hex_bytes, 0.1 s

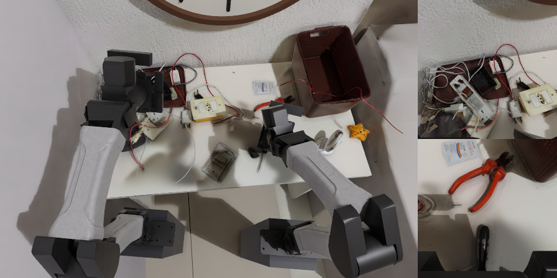R 209 801 308, 17 83 54, 96 -2 -27, 37. L -169 630 373, 5 67 74, 100 2 -9, 74. Camera 855, 1 93 38, 100 -1 0

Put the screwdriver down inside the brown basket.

7F47FE8387F980780B7D2800800800800800800015
